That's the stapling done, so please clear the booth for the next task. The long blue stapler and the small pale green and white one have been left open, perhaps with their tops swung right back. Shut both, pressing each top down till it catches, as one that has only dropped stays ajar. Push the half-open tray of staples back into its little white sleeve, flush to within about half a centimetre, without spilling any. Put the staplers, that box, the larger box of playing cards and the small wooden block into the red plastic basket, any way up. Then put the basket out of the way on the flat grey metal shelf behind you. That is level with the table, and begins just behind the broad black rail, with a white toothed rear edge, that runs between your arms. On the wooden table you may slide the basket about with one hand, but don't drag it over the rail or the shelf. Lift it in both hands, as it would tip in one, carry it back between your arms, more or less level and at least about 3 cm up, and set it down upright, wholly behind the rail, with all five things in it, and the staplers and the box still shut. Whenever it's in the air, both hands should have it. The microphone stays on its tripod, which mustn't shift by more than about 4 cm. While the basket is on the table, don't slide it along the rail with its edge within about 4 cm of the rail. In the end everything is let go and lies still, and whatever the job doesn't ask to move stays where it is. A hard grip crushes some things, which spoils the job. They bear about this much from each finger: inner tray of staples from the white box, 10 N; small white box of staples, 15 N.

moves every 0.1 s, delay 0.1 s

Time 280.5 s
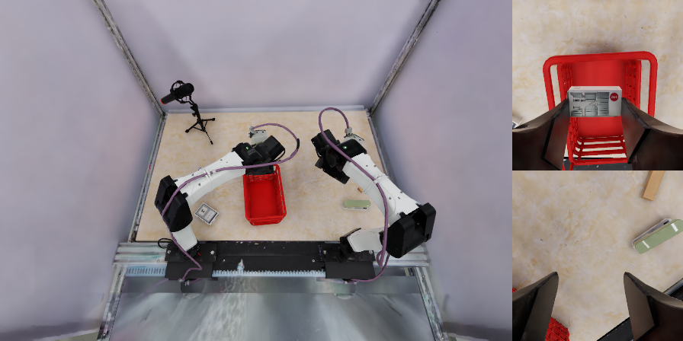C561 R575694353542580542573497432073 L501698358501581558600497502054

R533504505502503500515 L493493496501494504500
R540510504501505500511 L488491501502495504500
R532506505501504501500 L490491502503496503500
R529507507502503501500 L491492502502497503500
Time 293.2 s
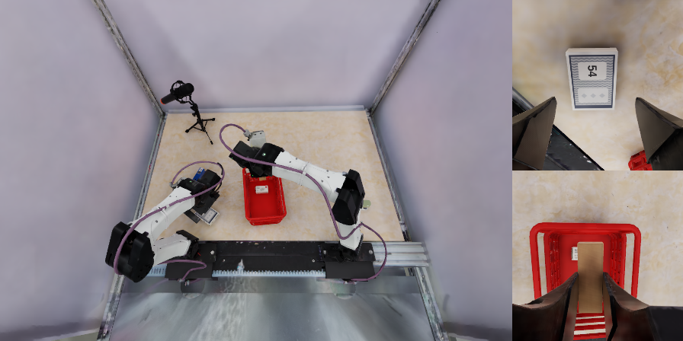C561 R500695358503578562599489509025 L439727328468592523557499582088

R502501501
hold
hold
hold
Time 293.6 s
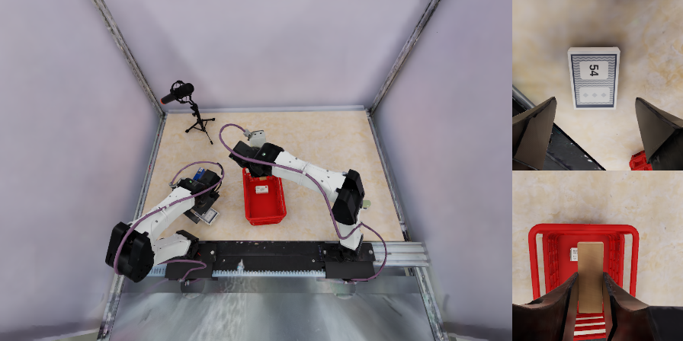C561 R501695358503578563599488509025 L439727327468592522557500582088

hold
L500499502
L501499502
R502516499500500501490 L500512501
R504531499499500502490 L500525501
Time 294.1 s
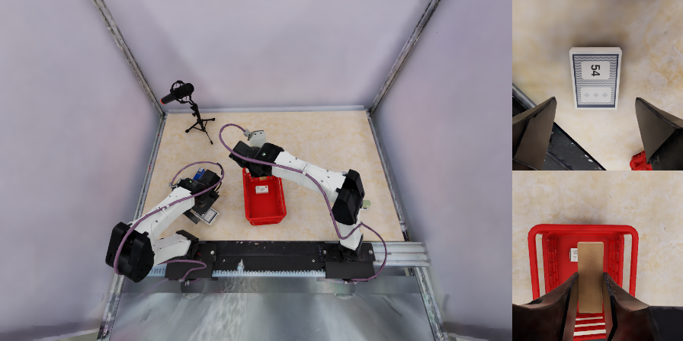C561 R501695358504578563599488509025 L439727327467592522556501583088

R506544498499500504490 L499538500
R502526501501500507490 L499533500
R496518505503501510490 L501525504
R491515508504500512490 L504517508504501498500
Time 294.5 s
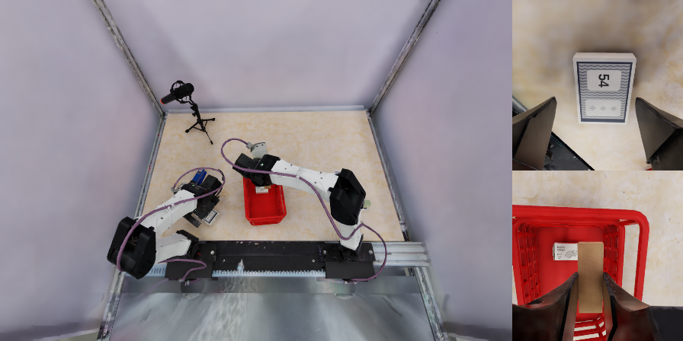C561 R505711355509579560598482510025 L438735325466592520556503583088

R494527506503500510490 L503517505503501499500
R496522505501500508490 L501515502
R495524506501500508490 L500511501
R494527508501500509490 L500507501
